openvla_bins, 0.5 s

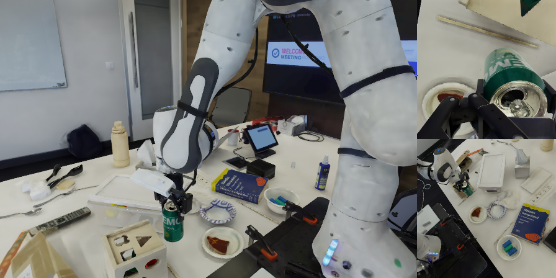R -112 240 763, -2 94 34, -82 -21 53, 65. Camera 653, 3 -94 -34

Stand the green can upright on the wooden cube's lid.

76 96 68 128 128 128 188
